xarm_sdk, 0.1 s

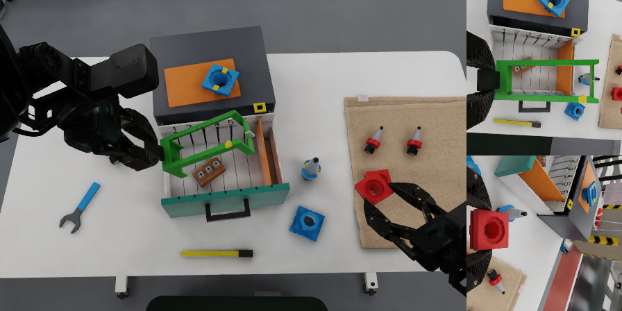R 382 -278 163, 76 39 -52, 51 -86 9, 52. L 423 137 289, 6 -37 -93, -99 -17 0, 26. Camera 174 -3 850, 39 1 -92, 0 -100 -1
right.set_servo_cartesian([381.9, -277.7, 163.4, 170.2, -57.8, 38.9])
right.set_gripper_position(466)
left.set_servo_cartesian([422.9, 136.6, 289.4, 180.0, -22.1, -80.2])
left.set_gripper_position(233)

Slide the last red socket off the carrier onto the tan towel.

right.set_servo_cartesian([374.6, -296.4, 141.3, 171.6, -60.0, 31.8])
right.set_gripper_position(100)
left.set_servo_cartesian([423.0, 136.7, 289.5, 179.9, -22.1, -80.1])
left.set_gripper_position(0)
